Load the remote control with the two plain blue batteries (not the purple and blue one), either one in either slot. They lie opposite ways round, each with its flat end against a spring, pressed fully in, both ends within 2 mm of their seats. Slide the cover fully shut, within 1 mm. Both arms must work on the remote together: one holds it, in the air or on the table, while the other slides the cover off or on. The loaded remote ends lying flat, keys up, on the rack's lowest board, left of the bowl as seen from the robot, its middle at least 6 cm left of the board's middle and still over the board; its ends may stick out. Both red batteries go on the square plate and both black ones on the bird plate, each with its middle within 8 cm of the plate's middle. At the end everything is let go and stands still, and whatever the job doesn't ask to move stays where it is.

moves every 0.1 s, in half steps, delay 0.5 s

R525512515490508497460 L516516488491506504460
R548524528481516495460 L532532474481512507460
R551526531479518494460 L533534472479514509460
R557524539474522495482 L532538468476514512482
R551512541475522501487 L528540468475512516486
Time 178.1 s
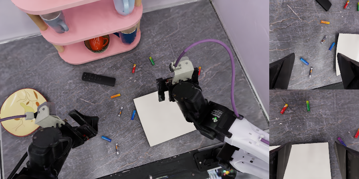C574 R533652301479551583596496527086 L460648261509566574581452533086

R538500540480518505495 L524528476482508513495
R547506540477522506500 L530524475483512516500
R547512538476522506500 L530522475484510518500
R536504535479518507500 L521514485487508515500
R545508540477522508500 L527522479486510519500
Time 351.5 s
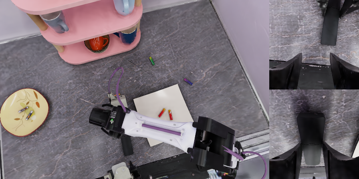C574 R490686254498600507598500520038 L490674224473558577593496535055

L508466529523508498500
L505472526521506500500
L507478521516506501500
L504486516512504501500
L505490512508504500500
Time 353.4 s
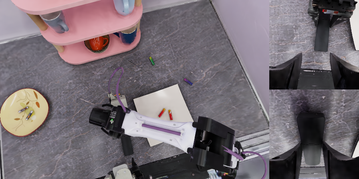C574 R490686254499600507598500520038 L493668228477551583594490532055

L495498503487492496505
L491494508474484490505
R501480502500504506490 L488488511464478481500
R501458502501506513490 L495482511459478470500
R500446508501514525490 L498484506460482464500
R502432509502520538490 L501486502461484462500
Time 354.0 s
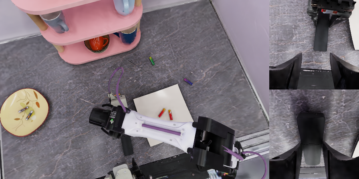C574 R490686254499600507598500520038 L493668228477551583594490532056

R497420518502526551490 L503488503464486459500
R484416529504528559490 L505490504466486457500
R475422537505528564490 L509488505470488452500
R473432538505526564490 L509488505473490449500
R473436538505526564490 L507490506477494448500
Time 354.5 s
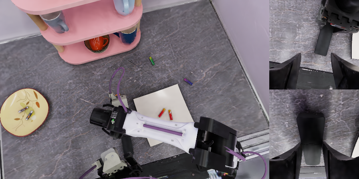C574 R492685253496600507599503517038 L489664233475570567585482549059

R470434541506524566490 L506492508480496446500
R467428545507524569490 L509492511484498446500
R465424548509522569490 L515490515489500445500
R465422550509520571490 L518486518494502442500
R467420551511518572490 L521482521499504439500
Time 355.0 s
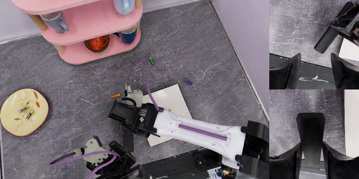C574 R494675259469594513595531499038 L485658237492584553569466564059

R469418551513518572490 L522478525503506438500
R469414551515516573490 L523476527509508438500
R466408553516514575490 L524472532516512438500
R468404553517514578490 L525470536520514437500
R470400554519512578490 L524464540528516439500
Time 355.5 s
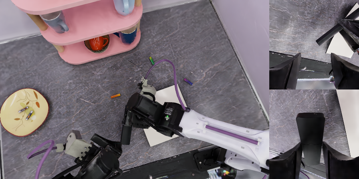C574 R493670267448583522583555488038 L482656240512586550553452570059

R473394552521510579490 L525458544533518441500
R474386553525508580490 L525454544541522443500
R477382552527508580490 L522448548545522444500
R481384551529506579490 L517448549552524450500
R484392548528504577490 L515442550559526454500
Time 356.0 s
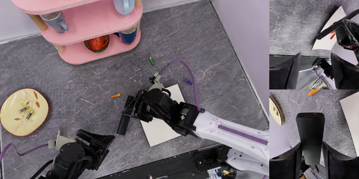C574 R493666275430564533561577481038 L478654246535575557531434568059

R491392547531502575490 L512442551563528460500
R494386544532502576490 L509442548566528465500
R498390529532500563490 L513442533557526475500
R502398509528496548490 L511436528560524480500
R504408495525494536490 L510436524559524483500
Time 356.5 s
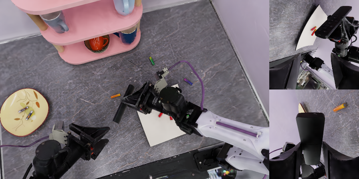C574 R490658285417536544531593482038 L476652254553551568511417554059

R505422489521494527490 L504440524558520485500
R507438490517496521490 L505452512545518488500
R509448490516496517490 L507456504540518491500
R509452492514496516490 L506450500541516493500
R506456493513498514490 L503456503539516494500
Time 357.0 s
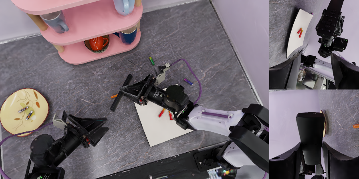C574 R489651292414512549507599489038 L475649262563527573503405533059

R503460497511498512490 L503468505535514495500
R501470496508500509490 L501470502534516497500
R501486498 L504468501530514498500
L505468495526514497500
R499508502 L506466493521512498500
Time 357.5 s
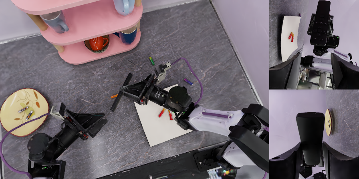C574 R489647292412505548502600493038 L474647267566512574500401516059

R499510502 L507470491518510497500
R499510502 L506474493513510498500
R499510502 L506478493513510498500
R499508502 L506480493511510499500
R499510502 L505482495509508498500
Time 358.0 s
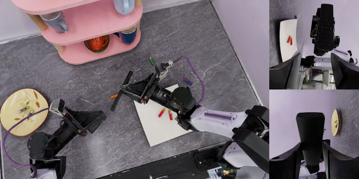C574 R490642291412498547497600498038 L473646268568505573500400507059

R500508500 L503482497509506498500
R498508499 L502486499506502500500
R498508499 L500494500
R498508499
R500506500
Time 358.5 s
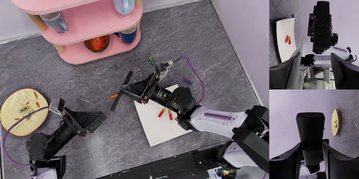C574 R490642291412498547497600498038 L474644268571502570500400503059

R500504500
hold
hold
hold
hold
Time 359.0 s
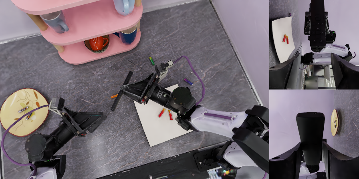C574 R490643291412499547497600497038 L474643267572500570499400501059

L518498516
L532496526500500500500
L537496531
L536506533
L526510532
L523508529496494499500
L520506526
L513506518
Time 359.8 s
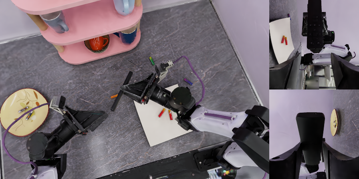C574 R490643291412500547498600497038 L477641269573498568499400498059

L512506518
L512504518
L515504519
L516504517
L513506514
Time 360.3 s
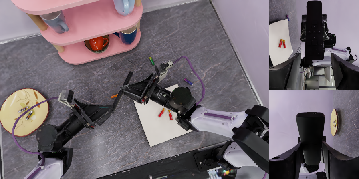C574 R490643291412500547498600497038 L482642274573499569499400499059

L508508509
L504508507
L505508505
L505508504
L505508504
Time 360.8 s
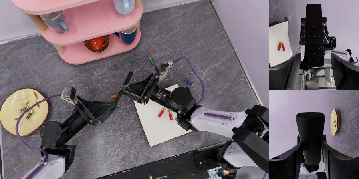C574 R490643291412500547498600497038 L484641276572499569499400499059

L503506503
hold
hold
hold
hold
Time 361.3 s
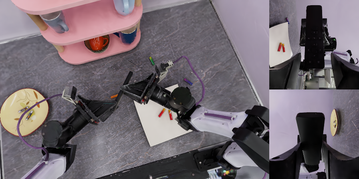C574 R490643291412500547498600497038 L484642277572500569500400500059

hold
L500498500502502501460
L500498500502502501460
L501498498502502501460
L501500498502502501462
L501500498502502501462
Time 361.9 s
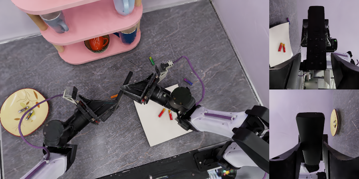C574 R490643291412500547498600497038 L484642277571500570499400501059

L501500498502500501462
R498498499500498500519
R498498499500498500519
R498498499500498500518
hold
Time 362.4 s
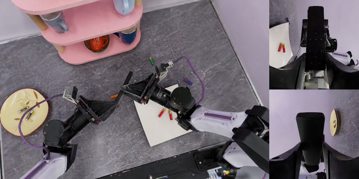C574 R490643291412500548498600497038 L484642277572500570499400501038

hold
hold
hold
R517498490 L485508508506490510490
R535500481 L472516519509478521490
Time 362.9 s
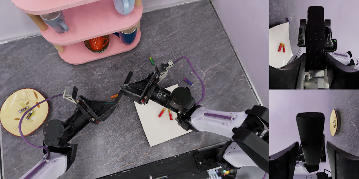C574 R490643291412500548498600496056 L484642277572500570499400501038

R554500472 L461524526512470530490
R566494467 L454530531512464537490
R548484476 L450534529509462542490
R527484485505500505500 L448542529506460545490
R510488493 L446546528501460546490
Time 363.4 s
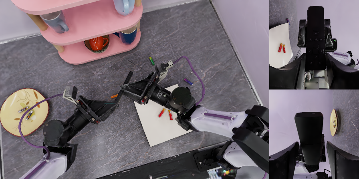C574 R491644290412501547499600496056 L484643278571500571502400498038

R507492496 L447550526501462548490
R507496496 L449554525496464549490
R507498496 L449552525496466551490
R507496496 L452544524496468551490
R504494499 L451536526497470553490
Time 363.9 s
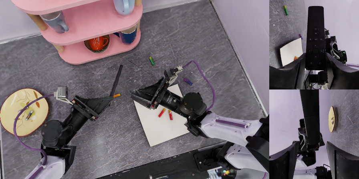C574 R498644287412501548499600496056 L478644283555504583525404489038

R504492501 L450528529497470553490
R502492501 L449522531499472554490
R502494501 L449520531497472553490
L450520529497472555490
L451524528492474556490
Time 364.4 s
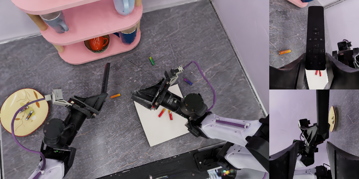C574 R499644286412501547498600496056 L470654288534519592555416497038

L449528527490474556490
L447534524486476556490
L446536522484476556490
L448534521484476558490
L450532521484478556490
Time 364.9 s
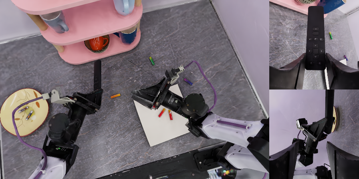C574 R499643286412499548497600497056 L464656293517524596575434504038

L461524514486482542490
L459522511485484539490
L462518508486484535490
L466516511488486536490
L473514507488488526490
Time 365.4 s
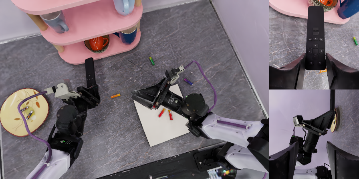C574 R499643286412499548497600497056 L457661298496532595592464516038

L474516503489488524490
L474512503489488524490
L475510507488488526490
L475512507488490526490
L476512506490490522490
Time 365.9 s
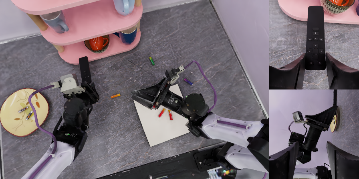C574 R499643286412499548497600497056 L453664300485535593596481522038

L481510501491492516490
L486508498493492510490
L490502497494494507490
L492502498495494505490
L492502498495496505490
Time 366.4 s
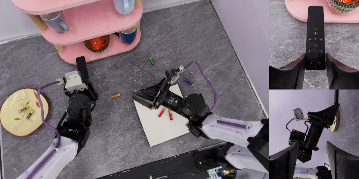C574 R499643286412499548497600497056 L450666302478536591596494526038

L492502498495496503490
L494502498495496503490
L495504496
L497502497
hold
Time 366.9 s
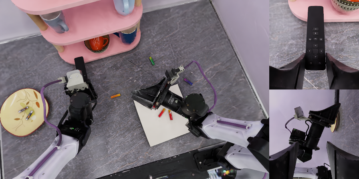C574 R499643286412499548497600497056 L449666302475537590596498528038

hold
hold
hold
hold
L490504528
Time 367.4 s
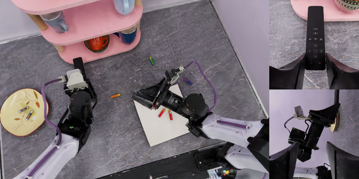C574 R499643286412499548498600497056 L448667302473538588596500529038

L478512556502498499490
L477514566
L472518577
L474512578504502499490
L483502574507504498490
L484502570509506498490
L487502559507506498490
L486504556507506498490
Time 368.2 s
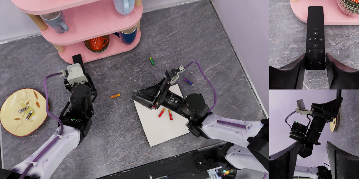C574 R499643286412500548498600497056 L446670309470540587595501532038

L489500545507506498490
L492500537507506498490
L493500531504506499490
L493500533506506500490
L491500531506506500490
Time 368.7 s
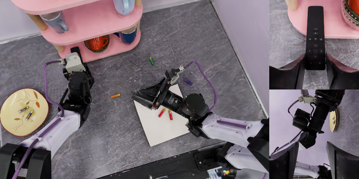C574 R499643286412500548498600497056 L442673321470539587595501533038

L491500524504504499490
L492502523505504497490
L494506521505504497490
L495510519502504499490
L496508515
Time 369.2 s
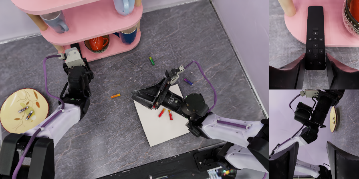C574 R499643286412500548498600497056 L441675325470539587595501532038

L495506511
L496506505
L495506505
L495504505
L495506505
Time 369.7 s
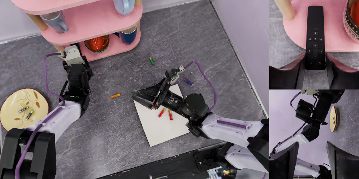C574 R499643286412500548498600497056 L441675328470538588595500532038

L496504505
L499504504
L502504501
hold
L501504498
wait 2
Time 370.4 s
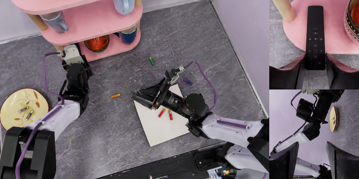C574 R499643286412500548498600497056 L440676329471537588595500532038

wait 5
L501504498500502500516
L501504498500500500516
L501502498500500500516
hold
hold
hold
hold
L513494470
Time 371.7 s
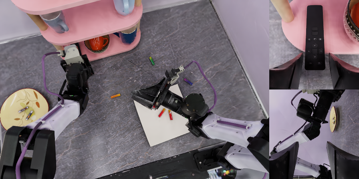C574 R499643286412500548498600497056 L440676329472538588595499530053

L524488444500502500500
L525484443
L529448444507500498500
L525422455513498498500
L521428450513494498500
L516438452511494497500
L512452460507492498500
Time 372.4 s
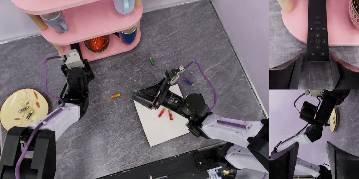C574 R499643286412500548498600497056 L441682321473543586596502529053

L508462465505492497500
L506464473505492497500
L506470473503494497500
L503476474501494498500
L503480474499494498500
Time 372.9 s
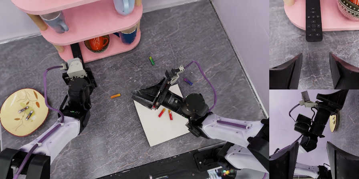C574 R499643286412500548498600497056 L445673313475539589596501527053

L503480474499494498500
L505482474499494498500
L502484478499494498500
L501488482499494498500
L500490485499494498500
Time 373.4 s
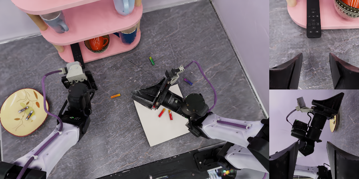C574 R499643286412500548498600497056 L447669310474537589596500528053

L499492487498494499500
L499490489
L499490489
L498488491
L497492495
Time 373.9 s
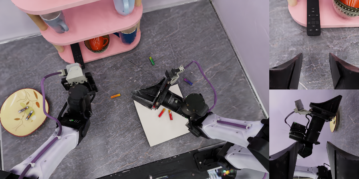C574 R499643286412500548498600497056 L447667308474537589596500528053

hold
L501506498
L500504500
hold
hold
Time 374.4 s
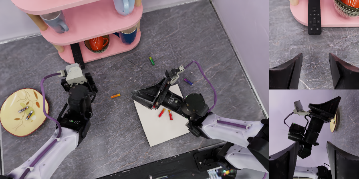C574 R499643286412500548498600497056 L447665307473537589596499530053

hold
hold
hold
hold
hold
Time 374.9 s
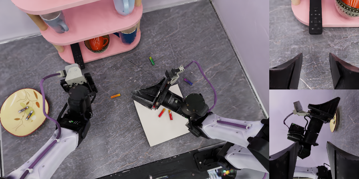C574 R499643286412500548498600497056 L447666306472538588595500530053

hold
hold
hold
hold
hold
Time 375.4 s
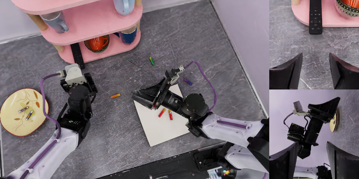C574 R499643286412500548498600497056 L447666306472538588595500530053

hold
hold
hold
hold
hold
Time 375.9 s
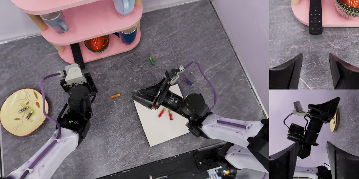C574 R499643286412500548498600497056 L447666306472538588595500530053

done
